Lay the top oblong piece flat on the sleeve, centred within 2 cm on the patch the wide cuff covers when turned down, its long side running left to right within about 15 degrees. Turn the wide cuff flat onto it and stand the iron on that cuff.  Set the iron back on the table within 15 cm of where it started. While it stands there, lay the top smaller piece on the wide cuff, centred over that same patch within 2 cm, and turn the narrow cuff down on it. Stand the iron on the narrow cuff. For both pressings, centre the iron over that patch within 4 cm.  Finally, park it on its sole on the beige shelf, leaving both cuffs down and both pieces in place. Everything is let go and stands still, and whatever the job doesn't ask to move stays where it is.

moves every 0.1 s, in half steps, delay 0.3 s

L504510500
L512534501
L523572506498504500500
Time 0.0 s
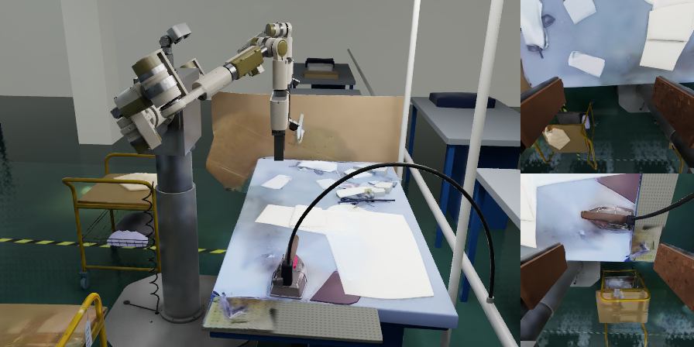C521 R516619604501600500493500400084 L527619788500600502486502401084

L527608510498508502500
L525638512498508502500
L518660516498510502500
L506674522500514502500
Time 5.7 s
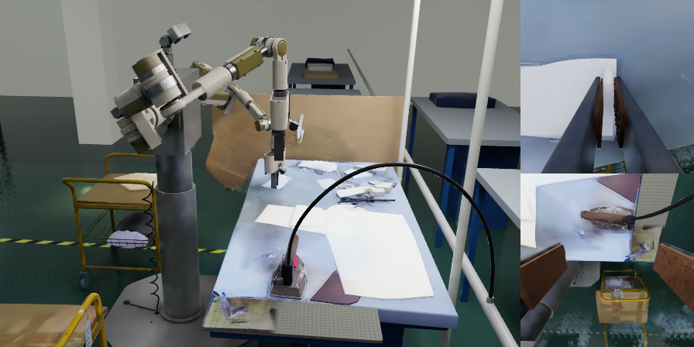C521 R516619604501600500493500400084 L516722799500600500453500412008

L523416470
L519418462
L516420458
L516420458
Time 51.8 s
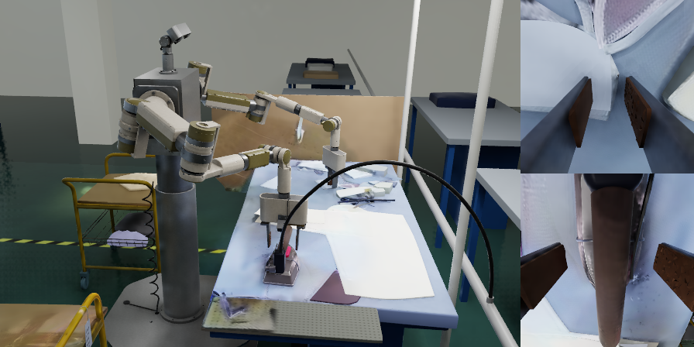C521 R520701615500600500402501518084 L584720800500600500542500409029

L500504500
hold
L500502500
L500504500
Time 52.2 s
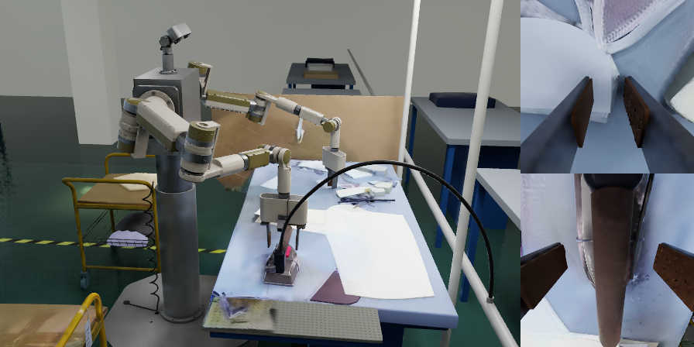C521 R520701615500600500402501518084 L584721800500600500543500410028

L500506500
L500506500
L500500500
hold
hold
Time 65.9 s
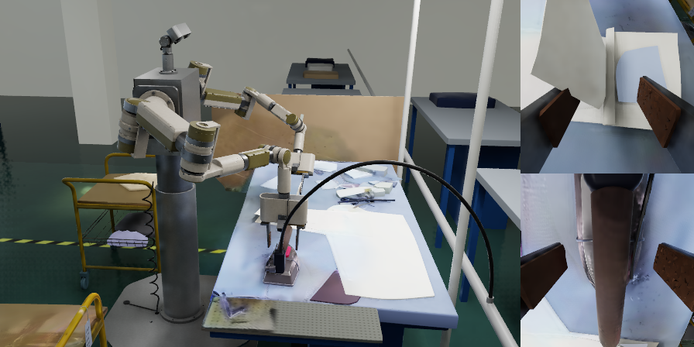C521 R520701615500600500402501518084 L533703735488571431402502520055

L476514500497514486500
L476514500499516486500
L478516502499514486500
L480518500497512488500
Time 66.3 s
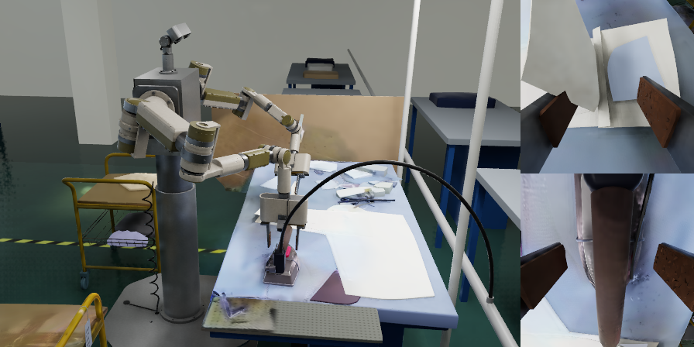C521 R520701615500600500402501518084 L529704735488571430406513530055

L480520500497512490500
L488514501499506494500
L493510509500504496500
L491512515499506494500
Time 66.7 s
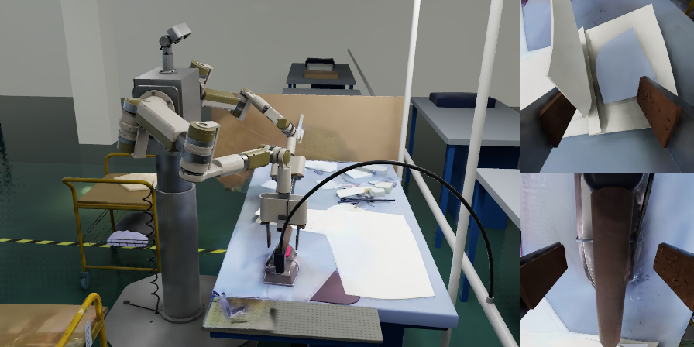C521 R520701615500600500402501518084 L525708735487571430411523540055

L498506520
L502500524
L509486535500498502500
L512472543500494504500
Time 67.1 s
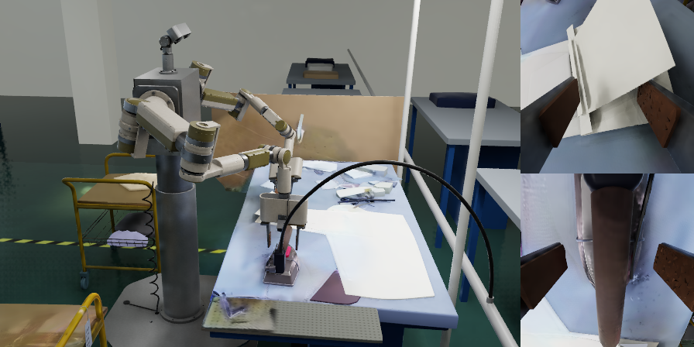C521 R520701615500600500402501518084 L523711738488571431414527544055

L522450558501490508509
L525434572503488512509
L529428574503488510509
L531426573501488510507
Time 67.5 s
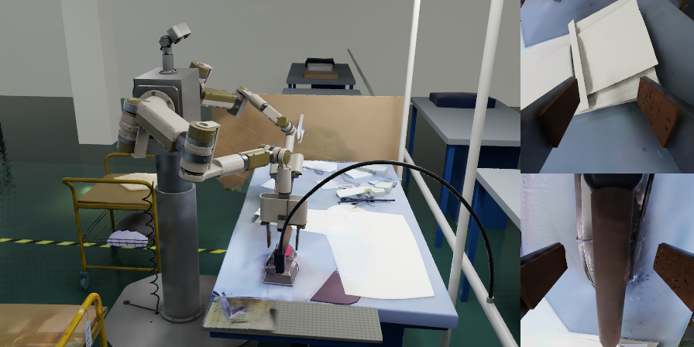C521 R520701615500600500402501518084 L524707745487571431412524541058

L529426576503486510508
L531426575503486510506
L529426574501488510508
L527426574503488510507
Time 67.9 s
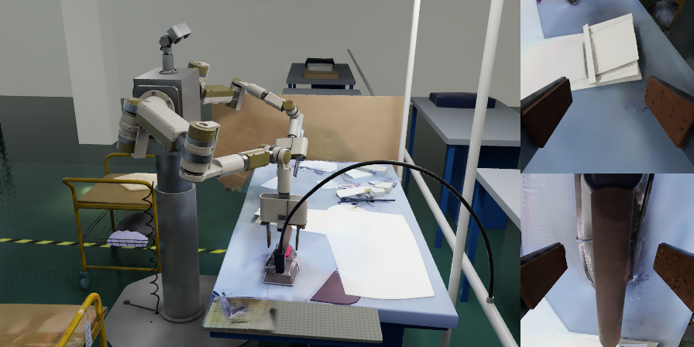C521 R520701615500600500402501518084 L529689763487571431407514533075

L520456540503492506500
L509490509
hold
hold
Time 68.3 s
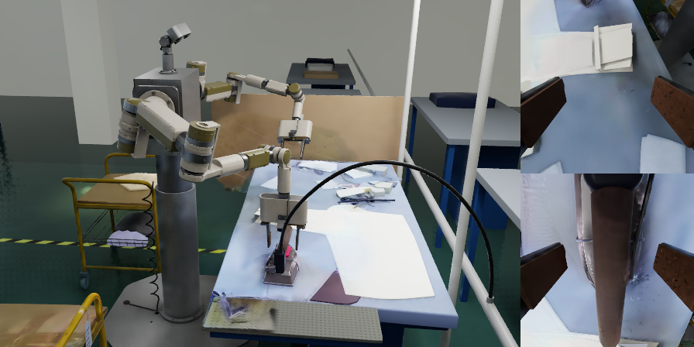C521 R520701615500600500402501518084 L534676776487571431404508525082

hold
R500500500500500500460
R502500500500500500460
R500500500500500500460
R500500500500500500460
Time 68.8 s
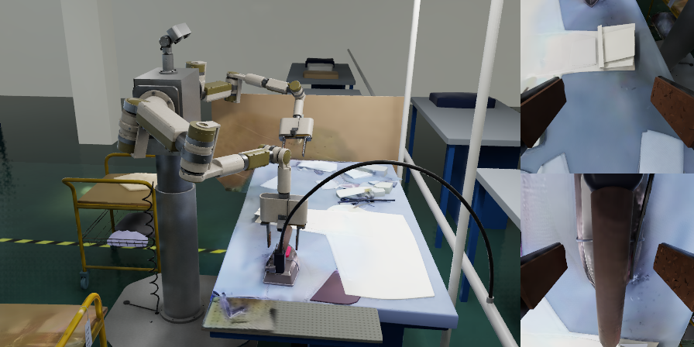C521 R520701615500600500402501518073 L535675777488571431403508524082

R500500500500500500468
R500500500500500500471
R500500500500500500471
R500500500500500500471
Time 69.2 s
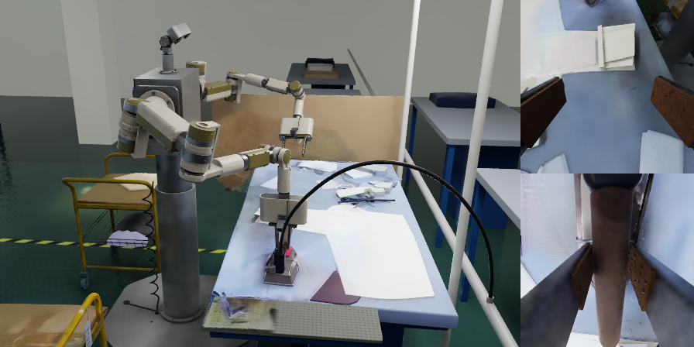C521 R520701615500600500402500518030 L535675777488571431403507524082

R500464500
R500430500
R505412528
R505406554
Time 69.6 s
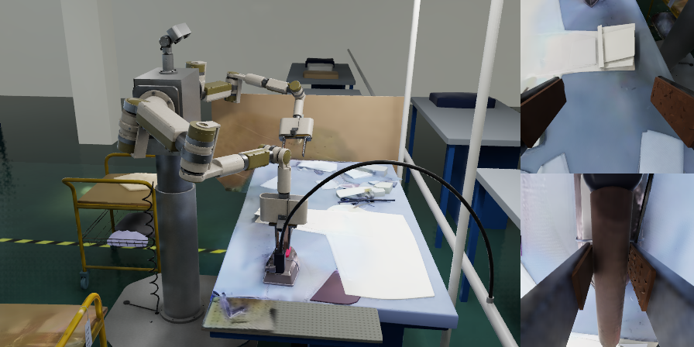C521 R519699615499600500402499518030 L535675777488571431403507524082

R504404564
R504404564
R506404562
R504404564
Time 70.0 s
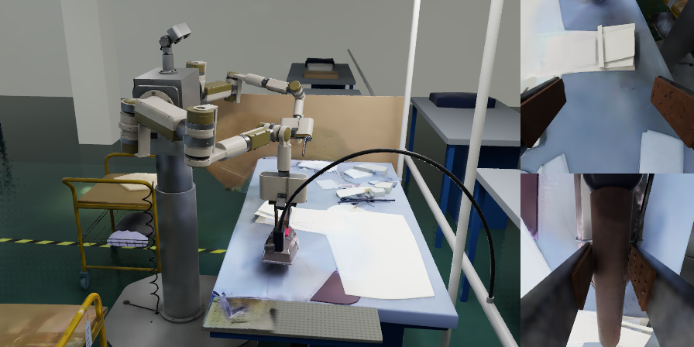C521 R519682622499600500402499519030 L535675777488571431403507524082

R503444536
R503484512
hold
hold
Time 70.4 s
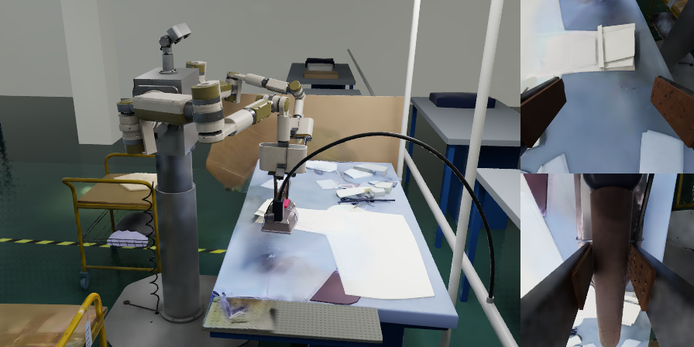C521 R519663636500600500402500518030 L535675777488571431403507524082

hold
R505502506
R515510527
R527522554500500504490
R534534583501500508490
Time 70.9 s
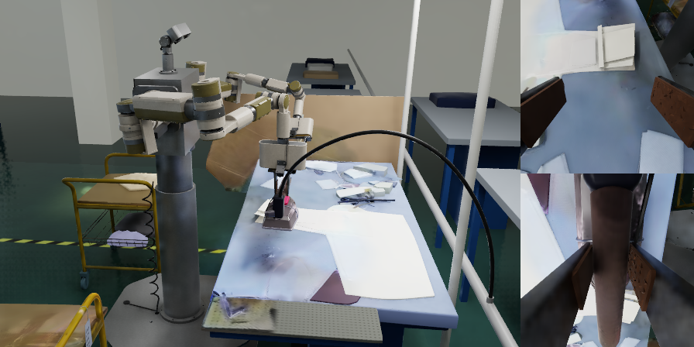C521 R519663636500600500402500518030 L535675777488571431403507524082

R535544611501498508490
R528554630501498508490
R518562649501498508490
R503566664503498510490
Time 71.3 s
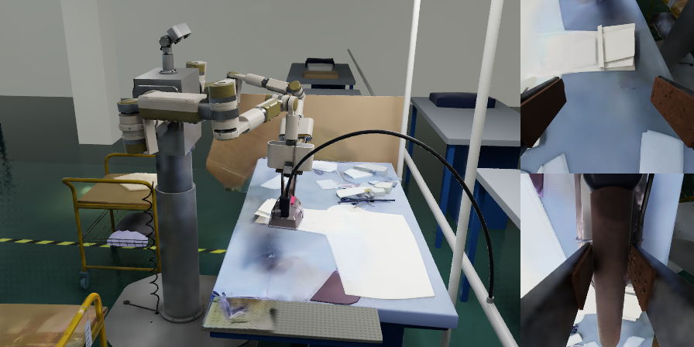C521 R526668649497600500402497519030 L535675777488571431403507524082

R488564666503498510490
R473562663501498510490
R460556654501498508490
R453546637503500508490
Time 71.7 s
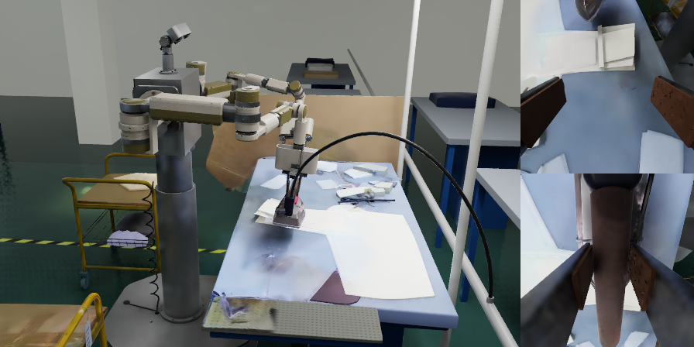C521 R530681680491600501402491519030 L535675777488571431403507524082

R449534617503498508490
R456524585
R472514549
R490506517
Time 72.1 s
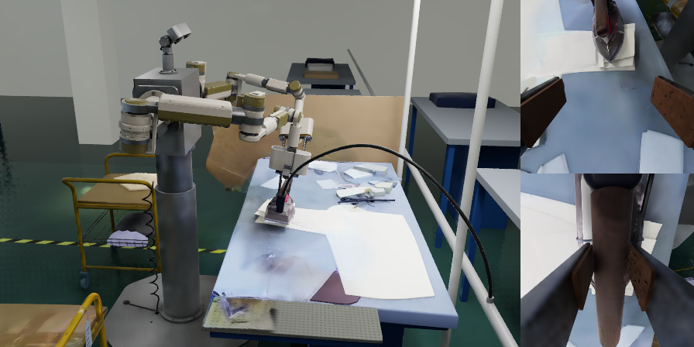C521 R522692711485599503403485518030 L535675777488571431403507525082

R496502504
hold
hold
hold
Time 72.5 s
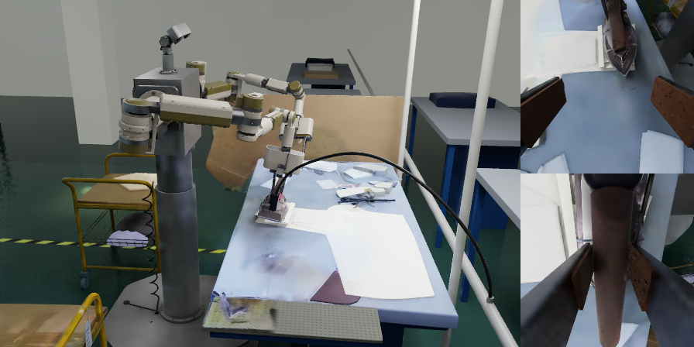C521 R518695720484599503403484517030 L535675777488571431403507525082

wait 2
R500504500
R502506500
R500504500
R500504500
R500504500
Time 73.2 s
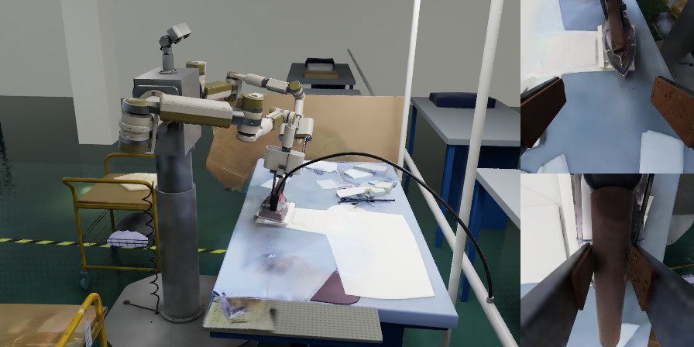C521 R518695720484599503403484518030 L535675777488571431403507525082

R500504500
R500506500
R500506500
R498504500
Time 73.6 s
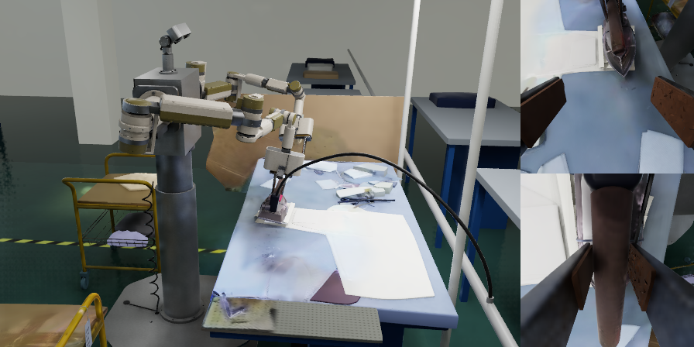C521 R518696720484599503403483518030 L535675777488571431403507525082

R498504500
R500506500
R500506500
R500506500
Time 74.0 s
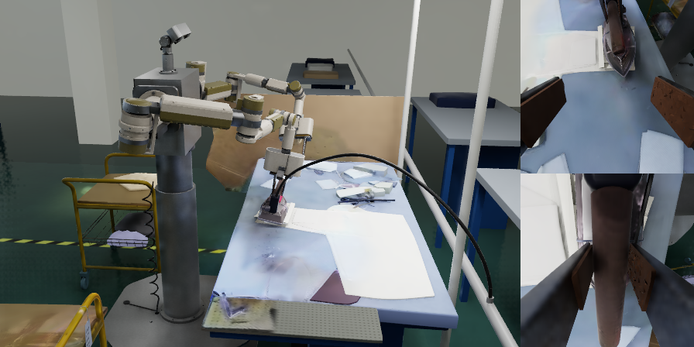C521 R518697720484599502403484517030 L535675777488571431403507525082

R500506500
R500500500
R500500500
hold
R500500500
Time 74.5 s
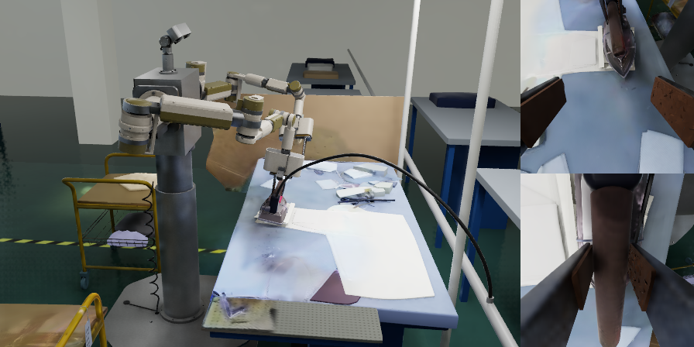C521 R518697720484599502403484518030 L535675777488571431403507525082

R500498500
R498496500
hold
R500500500500500500532
R500500500500500500532
R500500500500500500521
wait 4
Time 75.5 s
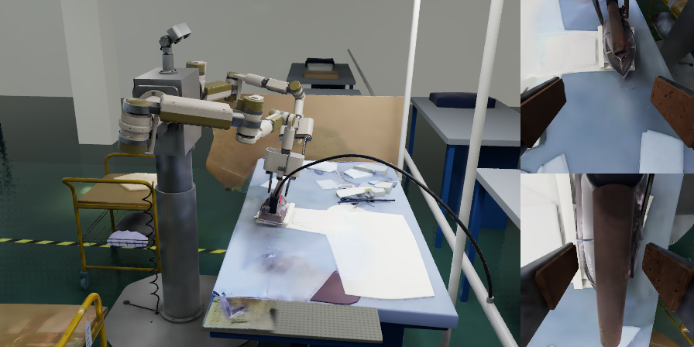C521 R518697720484599503403484518061 L535675777488571431403507525083

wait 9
R498506500500500500481
R498510500500500500481
R500506500500500500460
R500502500500500500460
R500500500500500500471
R500500500500500500471
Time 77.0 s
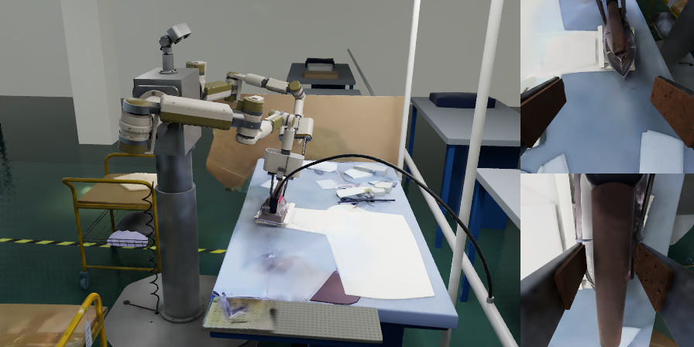C521 R517698720484599503403484517030 L535675777488571431403507525083

R500500500500500500471
R498462500
R500424500
R507408471
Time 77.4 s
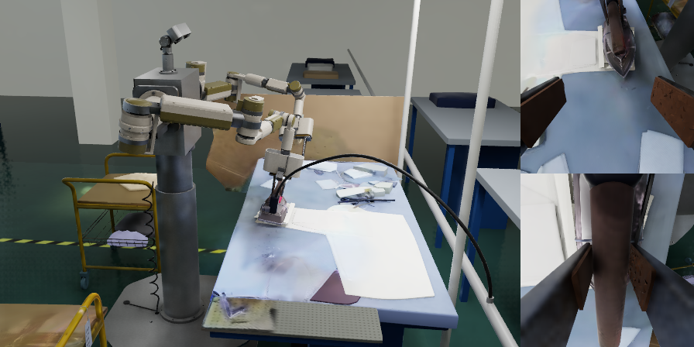C521 R517698720484599502403484517030 L535675777488571431403507525083

R511406445
R514406434
R512404437
R514404434
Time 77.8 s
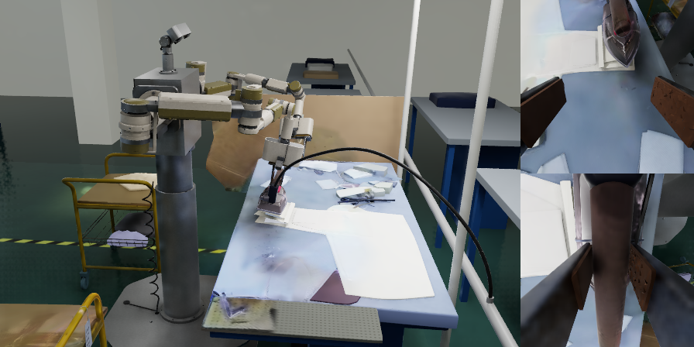C521 R516684717483598503403483517030 L535675777488571431403507525083

R512406437
R511446463
R507484491
hold
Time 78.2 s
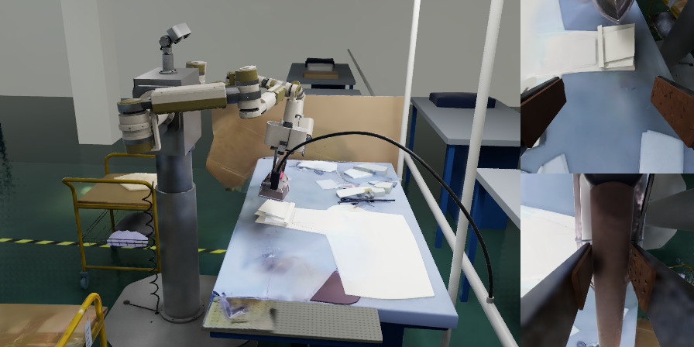C521 R518664703483599502403483517030 L535675777488571431403507525083

hold
hold
R507500493500504500490
R527506471502512500490
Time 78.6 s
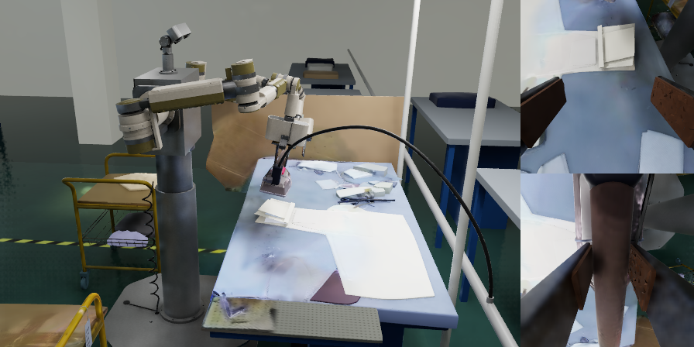C521 R519660700484599502403484517030 L535675777488571431403507525083

R553512441502524498490
R574520407502536498490
R585530376504544498490
R590540345504552498490
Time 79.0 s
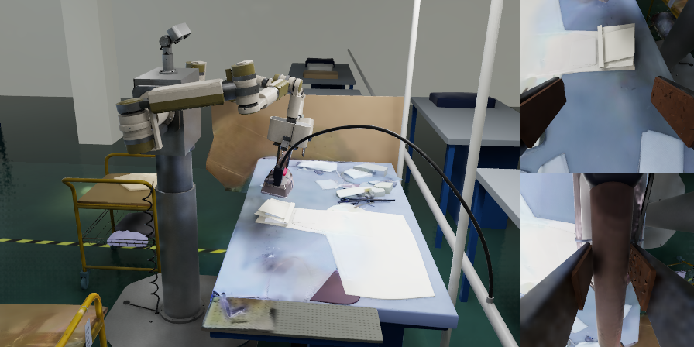C521 R523660696484599504404484523030 L535675777488571431403507525083

R587550315502558498490
R578560286498562498490
R557566270496564500490
R535570252496568500490
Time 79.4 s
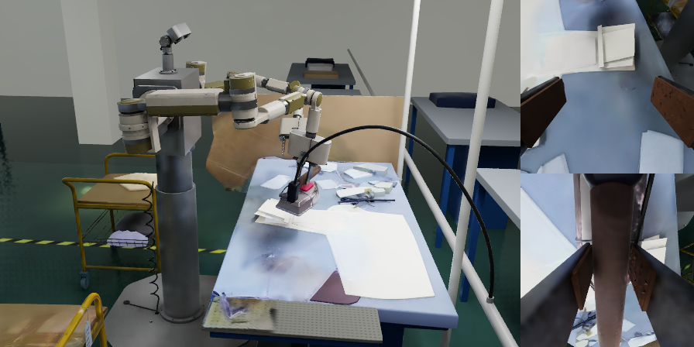C521 R541668668489599511418485555030 L535675777488571431403507525083

R510572244494566501490
R484570244490562501490
R461562257488560501490
R447554278488554501490
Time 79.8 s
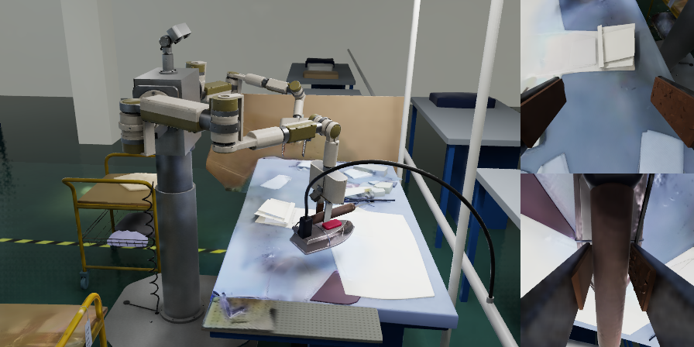C521 R553684611497599511458488590030 L535675777488571431403507525083

R440544307488546501490
R439532343490536501490
R451522390494526501490
R470512435496516500490
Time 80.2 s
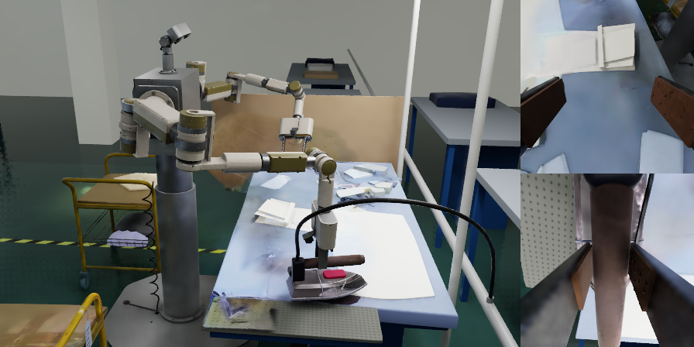C521 R543695565499600503497497600030 L535675777488571431403507525083

R488504475498506500490
R498500496
hold
hold
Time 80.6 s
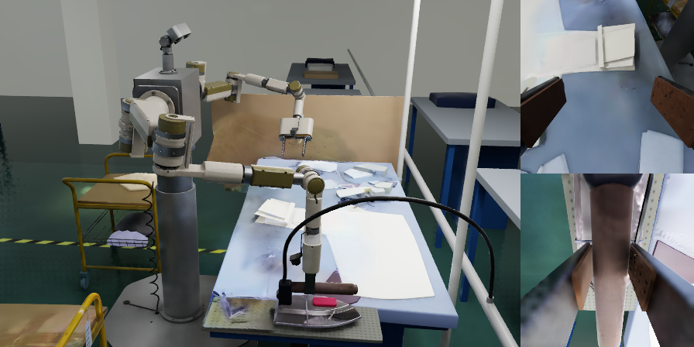C521 R536698548499600500509500600030 L535675777488571431403507525083

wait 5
R500502500
R500504500
hold
R500502500
R500504500
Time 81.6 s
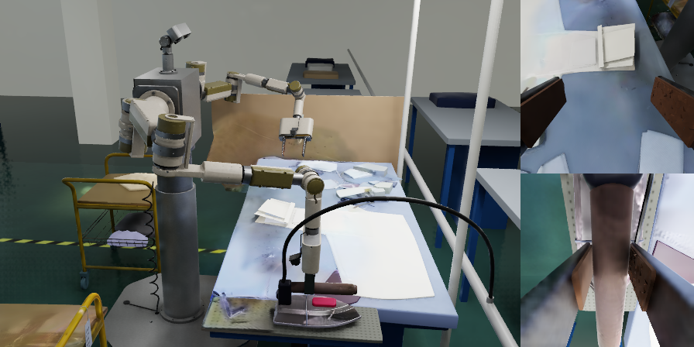C521 R536699549499600500510500600030 L535675777488571431403507525083

hold
R500502500
R500504500
R500504500
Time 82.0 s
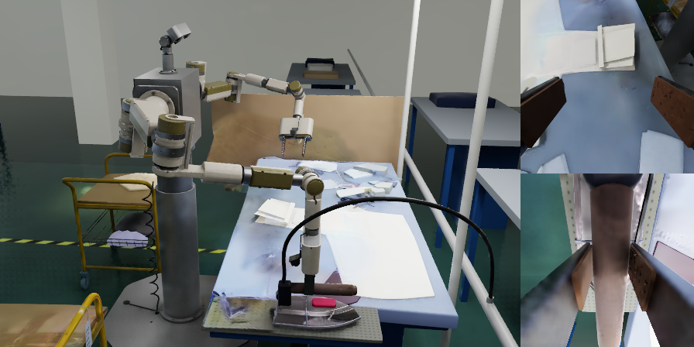C521 R536699549499600500509500600030 L535675777488571431403507525083

R500504500
R500504500
R500504500
hold
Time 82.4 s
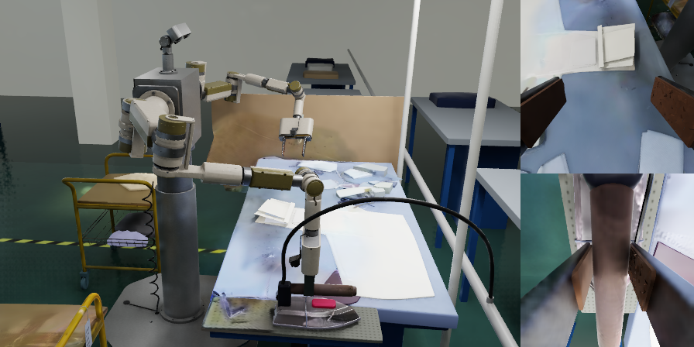C521 R536700549499600500509500600030 L535675777488571431403507525083

R500504500
R500504500
R500504500
R500500500
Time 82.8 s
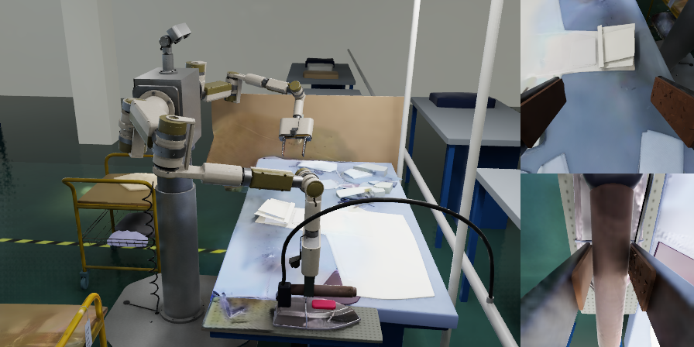C521 R536701549499600500510500600030 L535675777488571431403507525083

R500500500
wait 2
R500500500500500500514
R500498500500500500513
R500496500500500500520
R498500500500500500510
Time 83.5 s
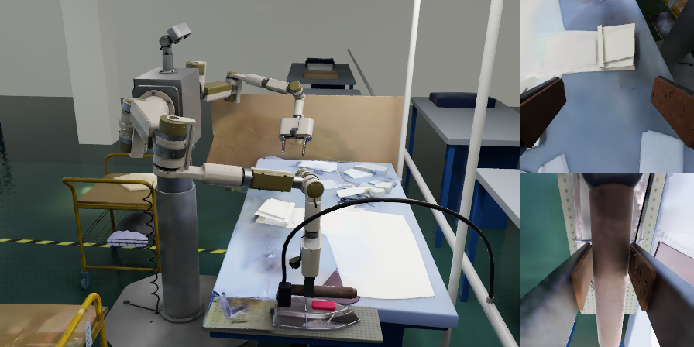C521 R536701549499600500510500600035 L535675777488571431403507525083

hold
hold
hold
hold
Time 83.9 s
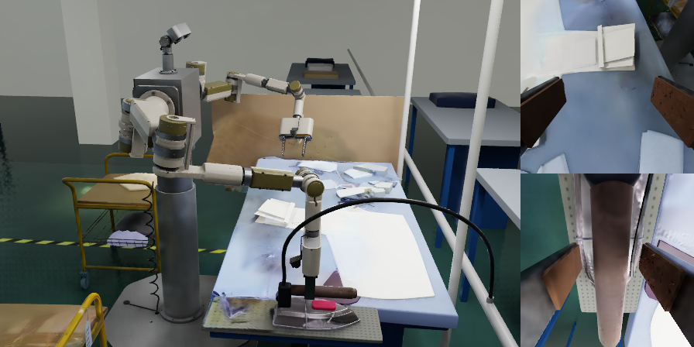C521 R537700549500600500509500600055 L535675777488571431403507525083

R500456500500500500529
R500410500500500500529
R504394500500500498509
R506394499
R506440499
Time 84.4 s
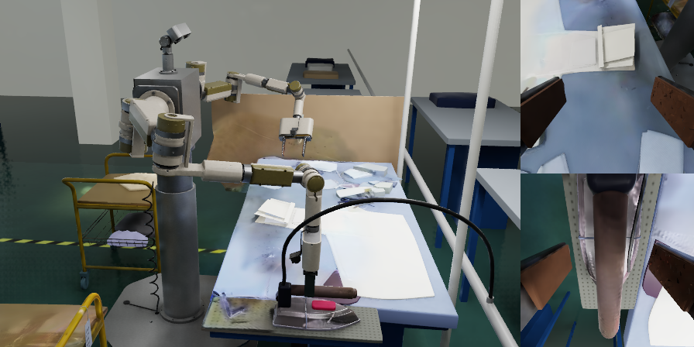C521 R536694549499600499509501600079 L535675777488571431403507525083

R504484500
hold
hold
hold
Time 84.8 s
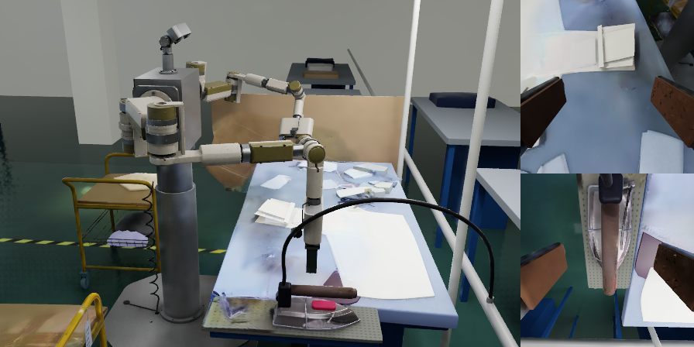C521 R537678549500600499509501600084 L535675777488571431403507525083

hold
hold
hold
hold
